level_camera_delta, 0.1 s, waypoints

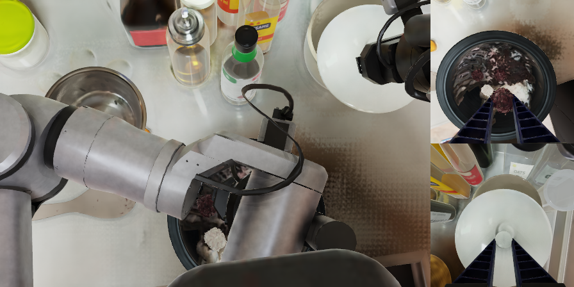R 245 782 281, -12 91 40, 95 -1 30, 26. L 62 778 59, 4 99 16, 98 -1 -22, 29. Camera 956, 0 98 19, 100 0 0

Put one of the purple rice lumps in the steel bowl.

R500500500500500500474 L497500502501499501497
